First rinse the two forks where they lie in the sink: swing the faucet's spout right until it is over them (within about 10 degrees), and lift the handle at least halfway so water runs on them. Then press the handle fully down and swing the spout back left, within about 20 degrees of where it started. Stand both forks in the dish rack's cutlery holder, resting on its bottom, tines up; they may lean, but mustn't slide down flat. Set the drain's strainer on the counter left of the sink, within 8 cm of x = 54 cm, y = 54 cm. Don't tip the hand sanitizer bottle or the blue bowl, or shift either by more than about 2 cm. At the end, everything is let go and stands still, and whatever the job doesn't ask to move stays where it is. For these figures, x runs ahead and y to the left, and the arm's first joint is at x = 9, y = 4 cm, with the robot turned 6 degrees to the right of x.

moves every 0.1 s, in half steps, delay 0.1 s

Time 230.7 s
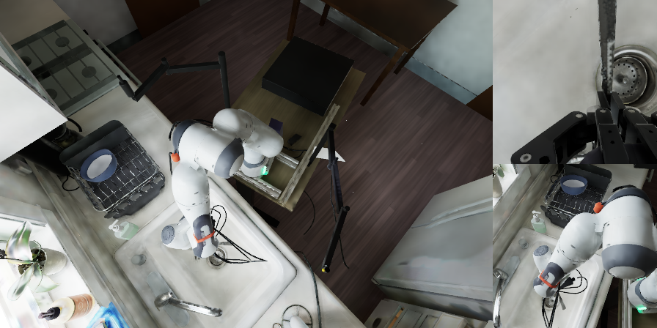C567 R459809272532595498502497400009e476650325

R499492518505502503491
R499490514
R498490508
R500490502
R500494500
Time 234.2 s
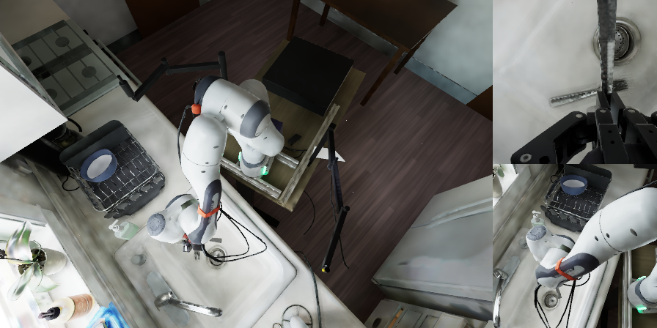C567 R447769275515599499490500401009e495631348

R461356581505520522491
R452366591507520522491
R443382603508520525491
R435394610508520525491
R441418605509518523491
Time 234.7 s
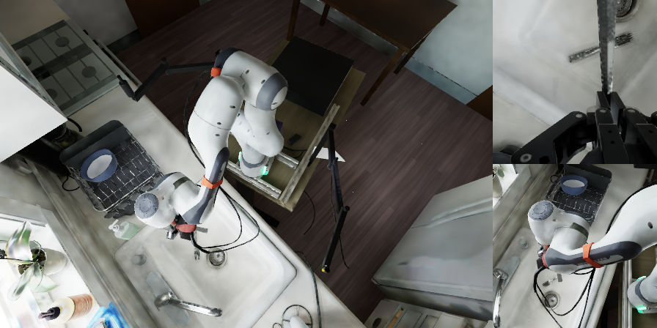C567 R435744287498600501480501402009e506626366

R449436596507516520491
R455450588508514518491
R475468566507510512491
R475468566507510512491
R470466569507510512491
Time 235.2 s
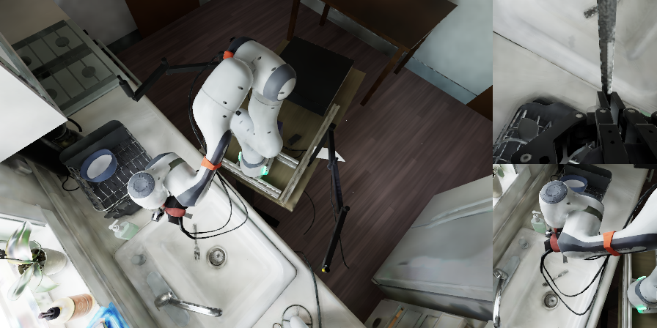C567 R422733301485599506472501404009e513626374

R460462577507512514491
R473468565505510512491
R471468565505510512491
R468466568507510514491
R461462575508512516491
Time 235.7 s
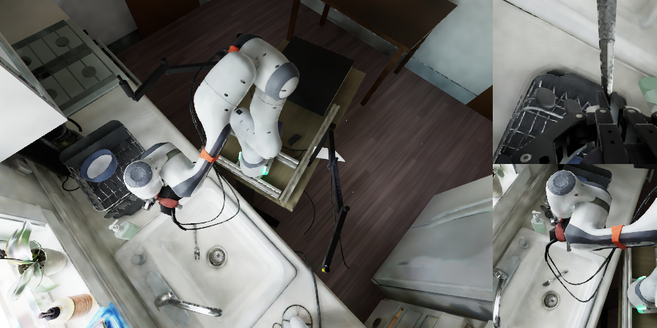C567 R413727310476597510467502406009e516626377

R472470563505510512491
R468470562505510512491
R461470564505510514491
R451466570506512516491
R462472554505508514491
